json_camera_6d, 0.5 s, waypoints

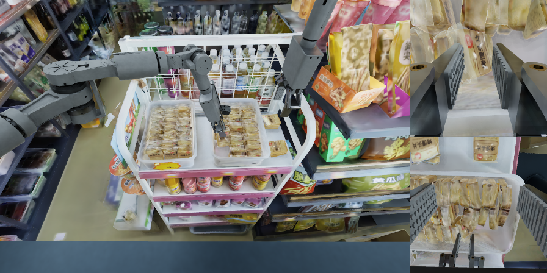R 240 -97 618, -1 62 79, 4 79 -61, 67. L 66 -24 752, 31 60 74, -5 79 -61, 24. Base. Head 0 52. Camera 666, 0 -62 -79
{"right": {"position": [0.240, -0.097, 0.618], "rotation": [0.999, -0.024, 0.033, 0.039, 0.788, -0.615], "gripper": 0.067}, "left": {"position": [0.066, -0.024, 0.752], "rotation": [0.948, -0.156, -0.277, -0.050, 0.788, -0.614], "gripper": 0.024}, "base": [0.000, 0.000, 0.000], "head": [0.000, 0.902]}

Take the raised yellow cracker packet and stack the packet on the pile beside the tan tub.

{"right": {"position": [0.240, -0.096, 0.618], "rotation": [0.999, -0.023, 0.033, 0.039, 0.788, -0.615], "gripper": 0.069}, "left": {"position": [0.064, -0.030, 0.762], "rotation": [0.950, -0.157, -0.271, -0.044, 0.790, -0.612], "gripper": 0.026}, "base": [0.000, 0.000, 0.000], "head": [0.000, 0.901]}
